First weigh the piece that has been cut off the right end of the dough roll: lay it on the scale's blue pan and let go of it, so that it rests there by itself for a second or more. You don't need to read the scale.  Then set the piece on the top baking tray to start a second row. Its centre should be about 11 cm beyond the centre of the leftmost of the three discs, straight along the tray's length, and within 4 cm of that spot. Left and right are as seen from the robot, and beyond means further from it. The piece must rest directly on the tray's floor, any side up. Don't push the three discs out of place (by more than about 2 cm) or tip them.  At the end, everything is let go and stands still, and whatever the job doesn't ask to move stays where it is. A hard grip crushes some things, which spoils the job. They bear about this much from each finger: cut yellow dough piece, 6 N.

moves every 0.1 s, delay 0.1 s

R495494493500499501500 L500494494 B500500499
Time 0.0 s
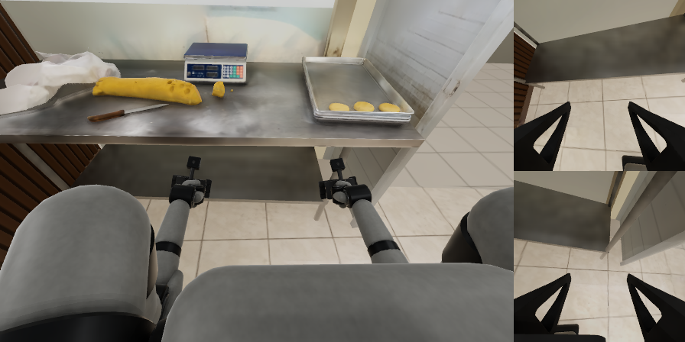C546 R581655381509569572598482505089e574599265 L441654380485567573598521500089e455599263

R493487487500498503500 L501491487
R486480478499497504500 L500485480
R483479470497496505500 L498487471
R475473467497495506500 L495478470
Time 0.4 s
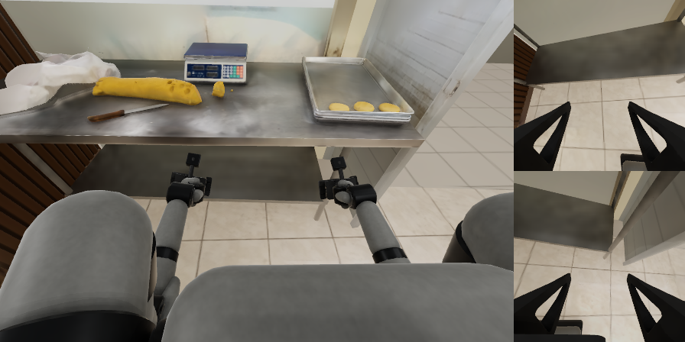C546 R576649375504569572599486508089e575601259 L443646376487566574598520500089e453600258

R470470467498495506500 L495470471
R464468472498493509500 L493461479e496502482
R461469475497491511500 L493459485e496500491
R458468480496490512500 L494458493
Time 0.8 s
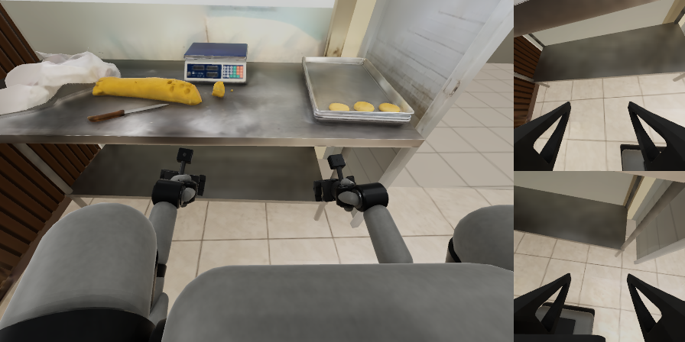C546 R563636363489571569598498517089e576602250 L441631367485566574598521501089e451601250

R457467483497491511500 L495456497
R455466485497491511500 L494455501
R452464486498491512500 L494451504
R457467488498493510500 L495458503
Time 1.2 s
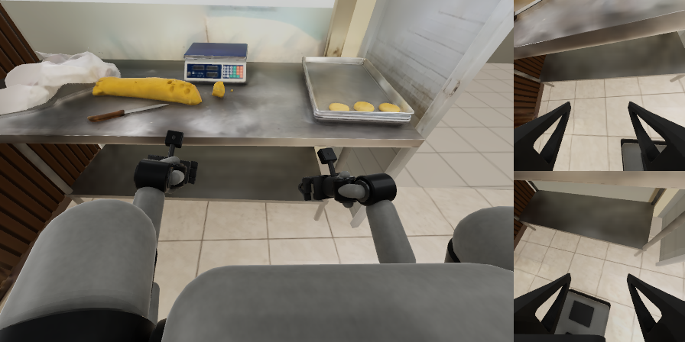C546 R548625356472573563595513528089e575603249 L439616364485567573598521501089e448600252

R460467489499493509500 L496463502
R468472491499494508500e489501511 L497470502
R474476493500496506500 L497474502
R482482496500497504500 L498480502
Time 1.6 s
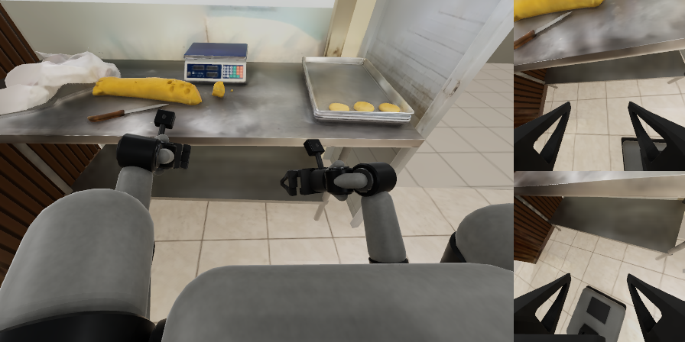C546 R531614350455569556588528538089e568604253 L437601365485567573598521501089e444596258

R485485496500498503500 L498485502e489491507
R494491499 L500493501e491494503
R497495500 L495497500
R502498501 L496502499
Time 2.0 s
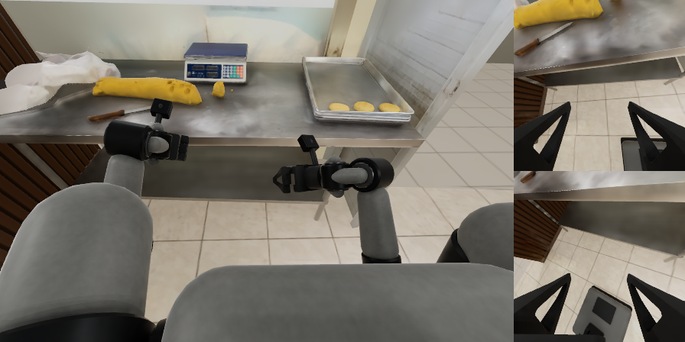C546 R524609348450568554586532540089e564604255 L437594366487566574598520499089e441593261

R502498501 L496503499
R502498501 L496503499
R502498501 L497502500
R501498501
hold
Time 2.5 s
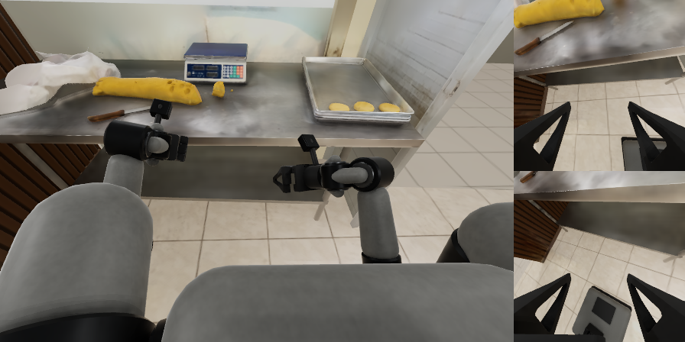C546 R524609348450568554586532540089e564604255 L436594366486567573598521499089e441593261

R501492500e501493501 L500493500e500493500
R500486500e501486500 L500486500e500486500
R500480500e500480500 L500480500e500480500
R501478501e500478500 L500478500e500478500
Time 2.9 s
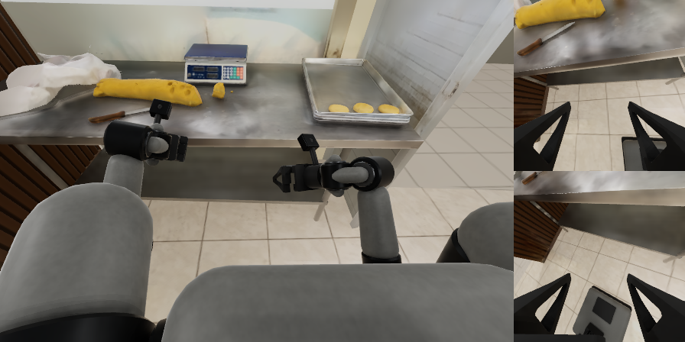C546 R524608348450568554586532540089e564604255 L436594366486567573598521500089e441593261

R501478500e500478500 L500478500e500478500
R500479500e501478500 L501478500e500478500
R500479500e500478500 L501478501e500478500
R499479500e500478500 L501478501e500478501
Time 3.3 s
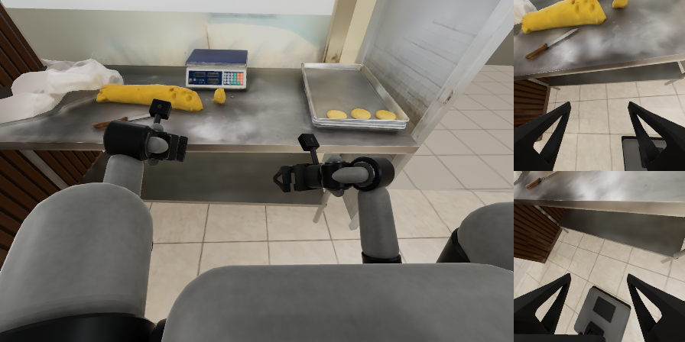C546 R524608348450568554586531540089e564604255 L436594366486567573598521500089e441593261

R500479500e500478500 L501478500e500478500
R500479500e500478500 L501479500e500479500
R500479500e500478500 L501478500e500479500
R500479500e501478500 L502478500e500478500
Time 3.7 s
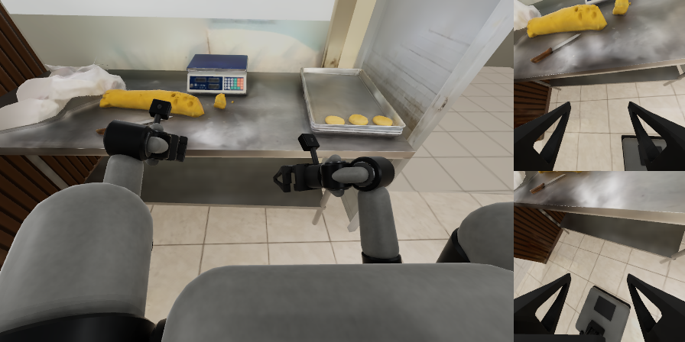C546 R525608348450568554586531540089e564604255 L436594366485567573598521500089e441593261

R500479500e501478500 L502478501e500478500
R499479500e500478500 L501478501e500478500
R499484500e500483500 L502483500e500483500
R500491500e500490500 L502491500e500491500
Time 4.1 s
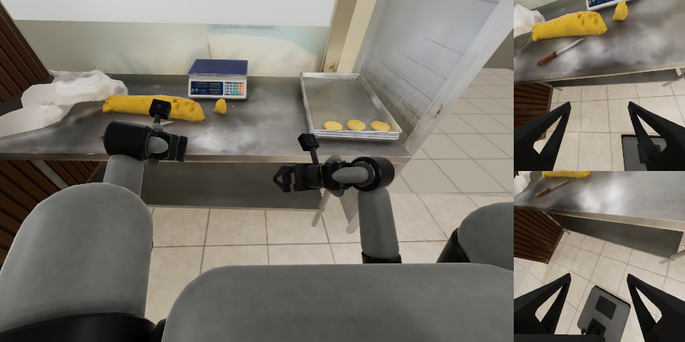C546 R524608348450567554586532540089e564605255 L436594365485567573598522500089e441593261

R500497500e500495500 L501496500e501496500
Re500497499 L501498500e501498500
Re500497499 Le501498500
Re500497499 L502499500e501498500
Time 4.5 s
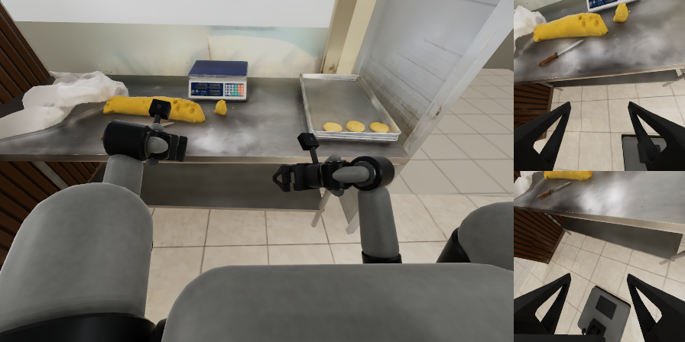C546 R524607348450567554586532540089e564604255 L436594365485566573598522500089e441593261

L502499500
L502499500
hold
hold
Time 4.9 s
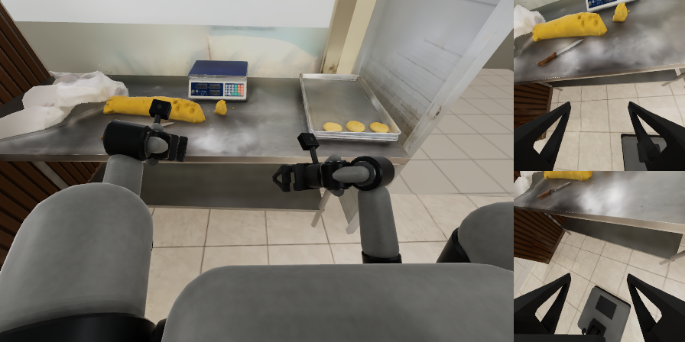C546 R524607348450567554586532540089e564604256 L436594365486567573598521500089e441593261

B504502500
B509504500
B513506500
B516508500
B518509500
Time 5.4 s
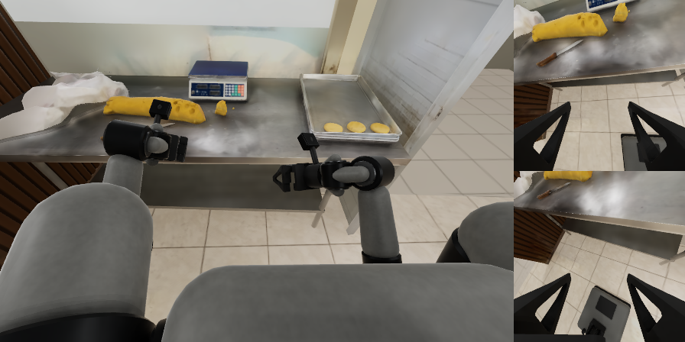C546 R524607348450567554586532540089e564604255 L436594365486567573598521500089e441593261

B518509500
B518509500
B518508500
B518508500
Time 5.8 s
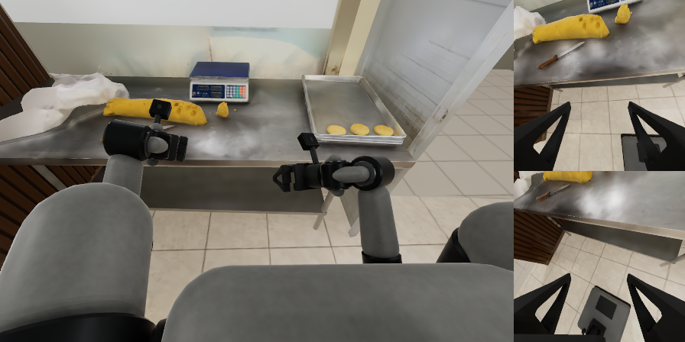C546 R524607348450567554586532540089e564604255 L436594365486567573598521500089e441593261

B518508500
B518509500
B518509500
B518509500
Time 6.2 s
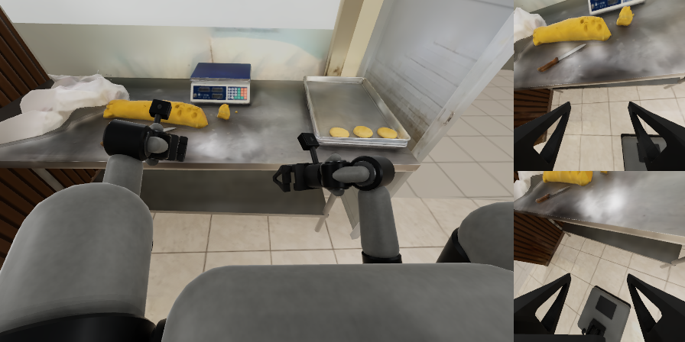C546 R524607348450567554586532540089e564604255 L436594365486567573598521500089e441593261

B518509500
B518508500
B518508500
B517508500
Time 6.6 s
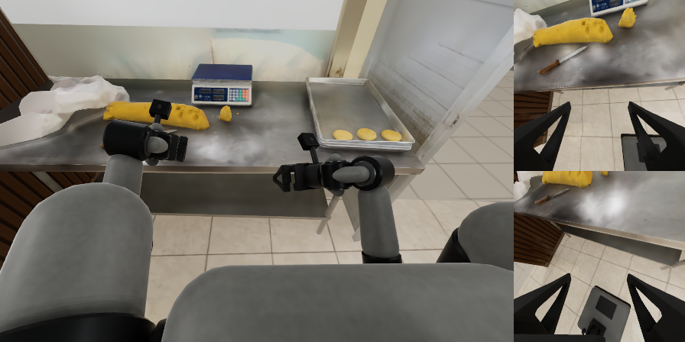C546 R524607348450567554586532540089e564604255 L436594365486567573598521500089e441593261

B517509500
B517509500
B518509500
B518509500
